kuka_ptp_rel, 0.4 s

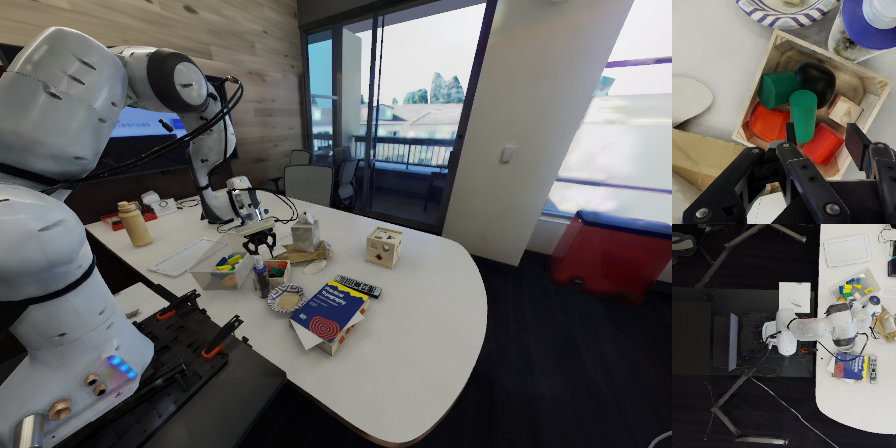R joints 4 38 9 -121 -43 151 -4, 521 113 122, 3 -24 -97, -81 57 -16, 45. Camera -6 -540 655, 78 45 -44, 49 -87 -1

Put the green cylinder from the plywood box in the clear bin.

PTP_REL {A1 -0.27, A2 0.16, A3 0.23, A4 0.12, A5 -0.23, A6 -0.01, A7 0.17}
GRIP(44.9)
